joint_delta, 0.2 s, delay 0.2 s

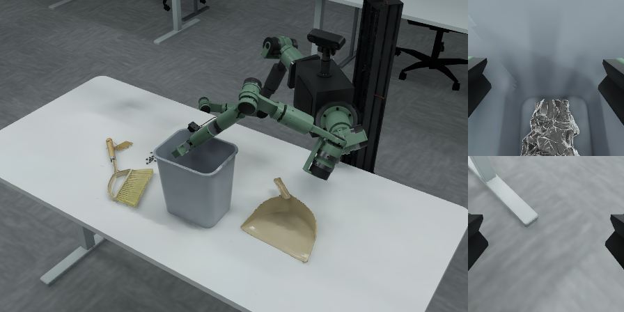R joints 108 -86 -68 -81 14 53 -8, 735 -431 -419, 75 1 -66, 0 -100 -1, 75. L joints -71 22 44 -70 -133 75 29, 723 490 236, 54 -46 -70, -71 -70 -9, 73. Torso joints 229. Base. Head 41 17. Camera 900 2054 1357, -18 -79 -59, -98 22 0

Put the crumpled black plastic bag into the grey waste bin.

R501499500500501500500500 L458486485514501511499503 B500500500
